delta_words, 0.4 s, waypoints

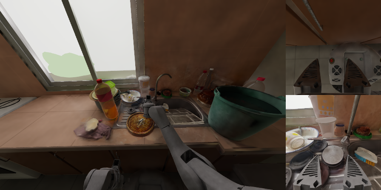R 37 541 636, 4 58 82, 100 2 -6, 111. L -196 859 153, 0 98 17, 100 0 -2, 119. Base. Camera 556, -2 55 84, 100 3 0

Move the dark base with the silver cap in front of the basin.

R right 1 away 3 open 1 L right 0 tipaway 0 B500500500
